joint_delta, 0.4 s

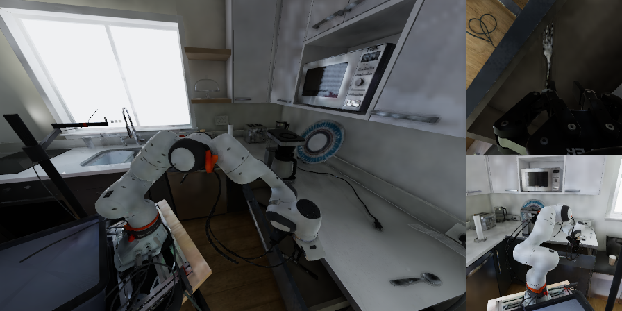R joints -40 44 -11 -95 31 146 9, 474 -541 -52, 24 -3 -97, 96 13 23, 33. Camera 14 -583 619, 61 65 -45, 73 -69 0

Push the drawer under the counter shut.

R558316477303376465402502
